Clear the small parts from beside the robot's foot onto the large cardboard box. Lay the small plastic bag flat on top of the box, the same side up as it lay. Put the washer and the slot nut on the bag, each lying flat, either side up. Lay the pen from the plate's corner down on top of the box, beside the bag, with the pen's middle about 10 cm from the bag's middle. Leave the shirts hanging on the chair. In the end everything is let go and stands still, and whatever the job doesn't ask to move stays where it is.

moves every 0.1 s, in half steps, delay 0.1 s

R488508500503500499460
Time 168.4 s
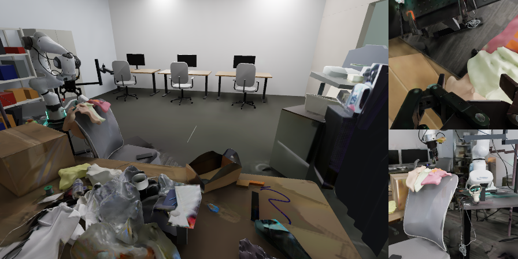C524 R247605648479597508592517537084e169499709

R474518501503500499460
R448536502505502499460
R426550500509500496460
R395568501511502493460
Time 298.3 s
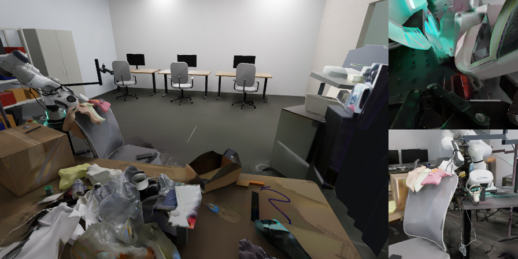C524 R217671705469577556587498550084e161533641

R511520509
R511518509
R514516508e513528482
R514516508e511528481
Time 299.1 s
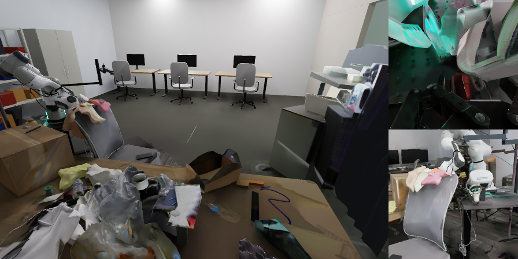C524 R216673706469577556587498550084e162534640

R515510506
R513508505
R508504502
R504502500
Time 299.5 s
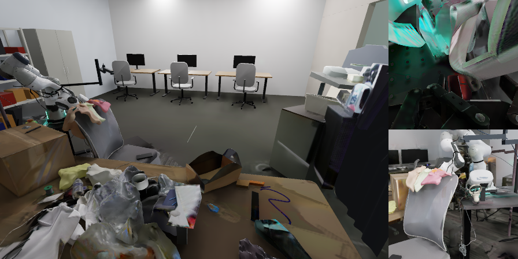C524 R218674707470577557587498548084e163536638

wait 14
R499504497
R499504497
R499504497
R499502497
R499502497
R499502497
R499502497
R499502497
R499518497
R499520497
R496518495
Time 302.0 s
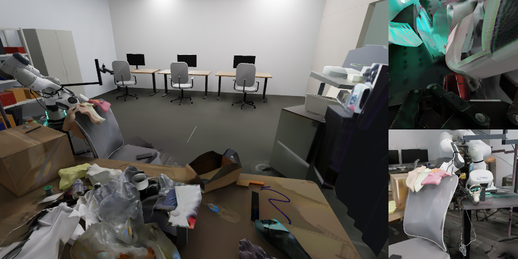C524 R218675707470577557588498548084e164537638

R494512494
R488506493e494502499
R484504491
R479500488
R473494487
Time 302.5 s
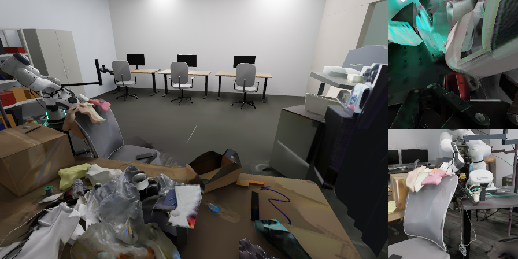C524 R218675707470577556588499548084e164537638

R468490484
R463488483
R464488486
R464492490
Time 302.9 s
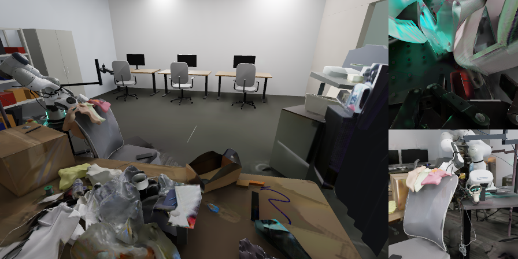C524 R217675705472577557588498547084e161536638

R463496492
R467498497501496503500
R466500499502496504500e478502501
R464502498502496504500e477504500
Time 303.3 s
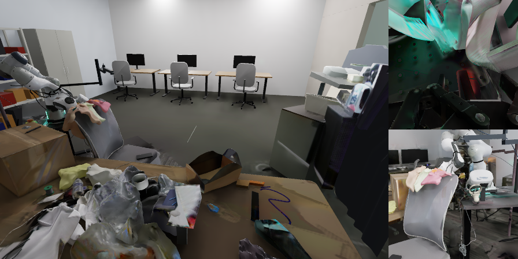C524 R215675703472578556588497547084e159535639

R466502499
R466500499502496504500
R468496500502496504500
R469496501502496504500
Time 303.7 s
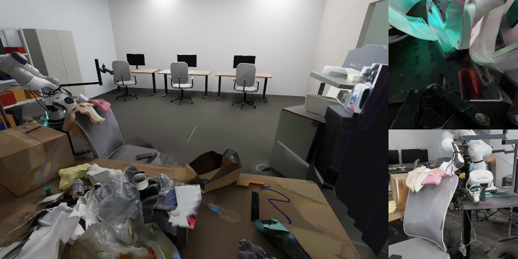C524 R215675703472578556588497547084e159535639

R500500500500500500500
hold
R500498500
R500496500
R500494500
R500492500
R499492502
R499492502
R499492502
R499492502
R499492502
R499492502
R499492502
R497492501
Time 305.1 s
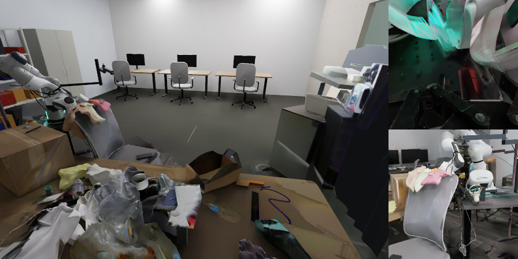C524 R215675702472578556588497548084e158535640

R496494502
R494494506
R493496508
R495496509
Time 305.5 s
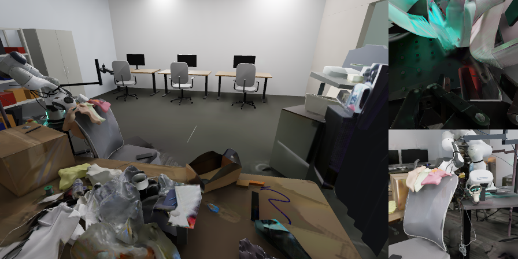C524 R215674702473579556588497547084e157534640

R495498509
R498498508
R500498504
hold
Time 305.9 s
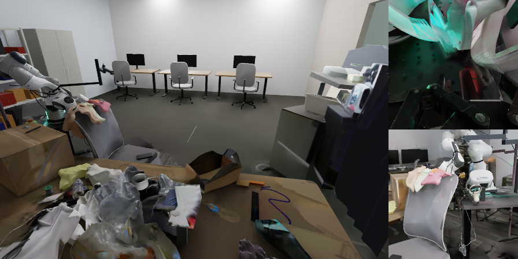C524 R214674703472578556588497548084e157535640

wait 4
R500496500
R498492499
R498486499
R497482498
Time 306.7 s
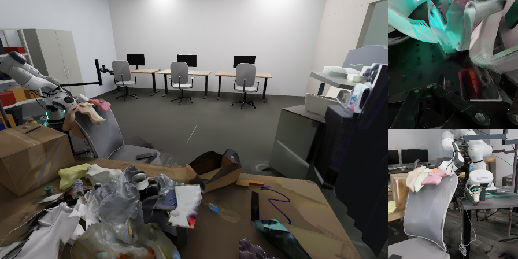C524 R215673702472578556588497548084e156535640

R495480497
R491478495
R488476493
R484476491502502501500e469480521
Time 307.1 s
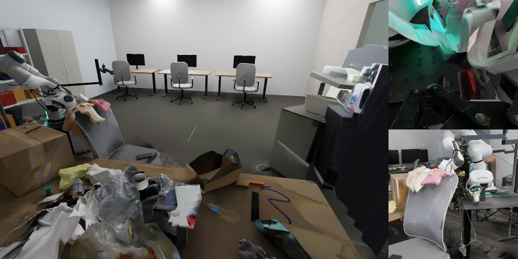C524 R215670702473578556588497547084e152534641

R479478488502502501460e465478524
R478478487502500501460
R476482486502500501460
R474484485503500499460
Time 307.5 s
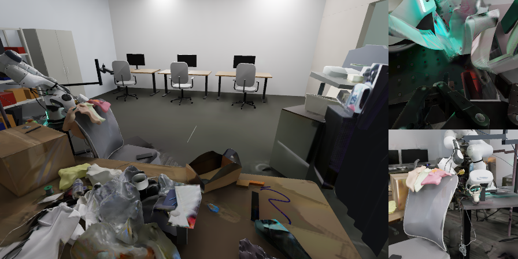C524 R213667700473577557589498545067e148533643

R471488483503500499460
R469492482503500499468
R469498482502498501477
R471504483502498501486
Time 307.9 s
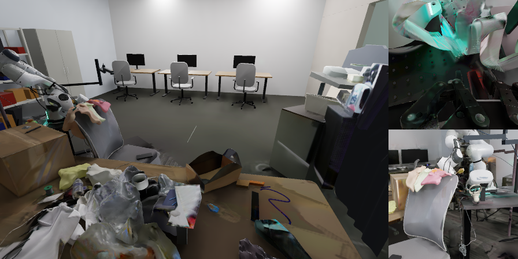C524 R211666698474577558590497543032e143532645

R474510485502498501494e490494508
R476514486e493498505
R478520487
R481524489
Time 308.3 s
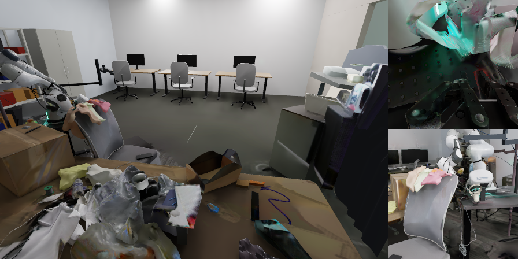C524 R208666696474576559591498542022e141531646

R487524490
R495524493
R500520493
R505516496
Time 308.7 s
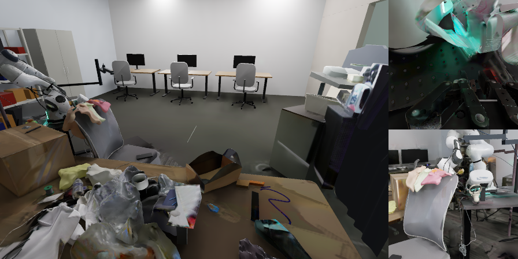C524 R205668696473576559591499542022e140532646

R507514495500496496500
R509512493500496496500
R509512493500496496500
R509512493500496496500
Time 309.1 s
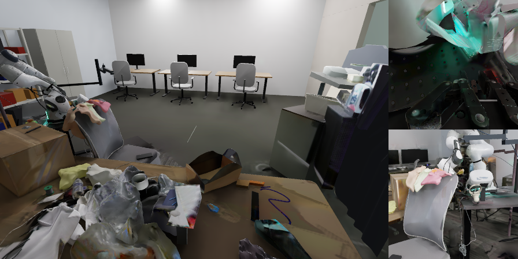C524 R205668696473576559591499542022e140532646

R507512495
R506508497
R505504499
hold
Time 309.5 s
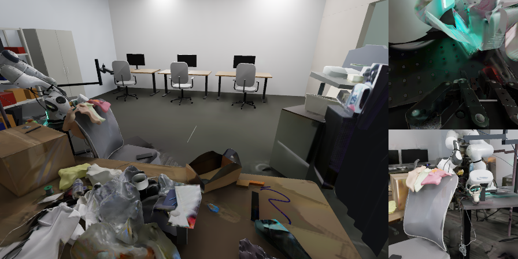C524 R206670695473576559590498544022e142533645

hold
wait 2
R499506502
R499510502
R498512503
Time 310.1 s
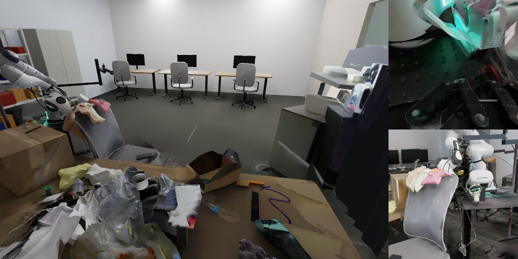C524 R206670695474576559590497544022e142533645

R501512503
R503510502
R503510502
R504506500e495512493
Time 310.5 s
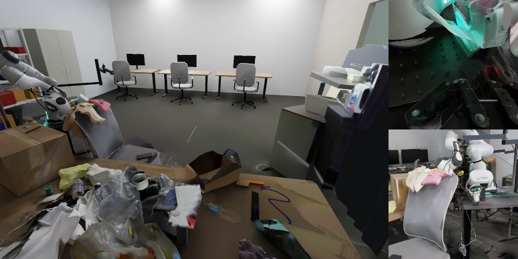C524 R206672695474576559590497544022e143533644

R503504502e493510496
hold
R500500500500500500500
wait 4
R498502499
hold
hold
R498502499500500500478
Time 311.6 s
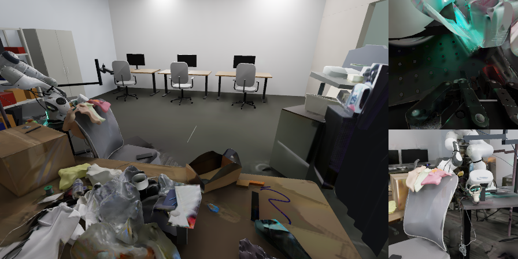C524 R206672695474576559589496545022e143534643

R498502499500500500478
R497502498499500502481
R491502495498500503490
R491502495498500503492
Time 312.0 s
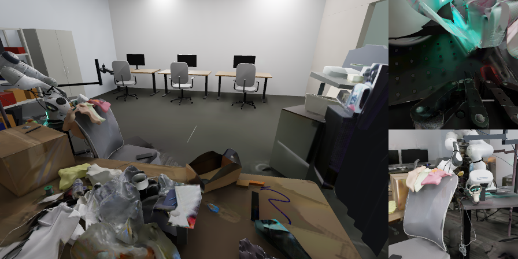C524 R207672696475576560589495545008e143534643

R491502495498500503492
R491502495498500503492
R491502495
R491502495
R491502495
R491502495
R491502495
R491502495
R491502495
R491502495
R491502495
R491502495
R491502495
R491502495
R491502495e524476510
R491502495e545458517
R491502495e568442526
R490502494e585430536
R491502492495498504492e586430539
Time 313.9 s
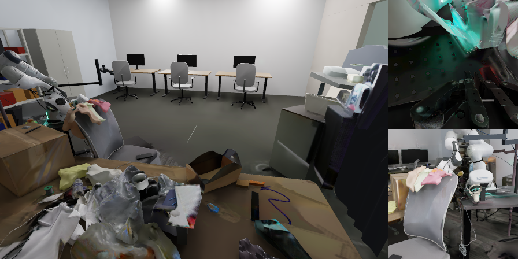C524 R207672696475575561590494544008e146532644

R491504492494498503492
R491504492492498502492
R492504493495500501492
R491504495
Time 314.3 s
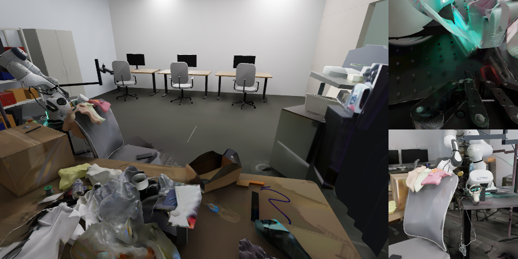C524 R207672696473575560589495546008e154526647

R491504495
R491504495
R491504495
R491504495
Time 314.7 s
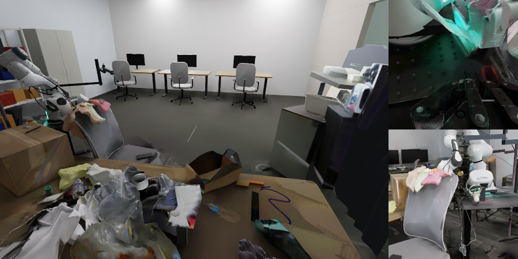C524 R207672696473576560589495546008e155525647

R496492495
R499482495500500500492
R496466467500502500492
R491450439500504500492
R480428403499508502492
R471416376499510502492
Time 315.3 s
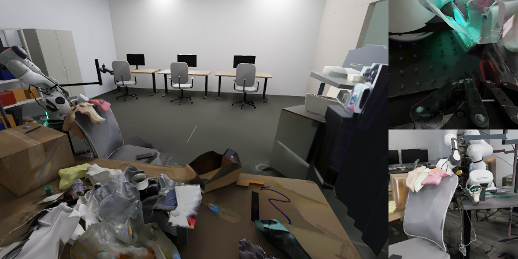C524 R208668689476577560589494544008e151522652

R465404359500512504492
R461398352500512504492
R464394352502512504492e457470561
R469392352502512504492e469480545
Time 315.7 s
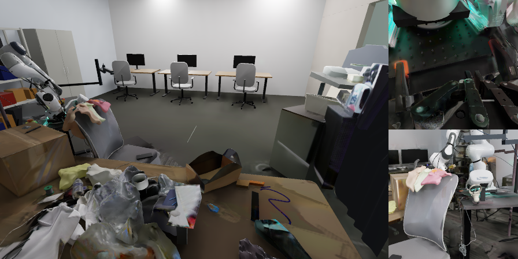C524 R204657668479578559592495539008e144516661

R472392354505512503492
R476390354506514501492
R481390354506514501492
R482390353506514501492
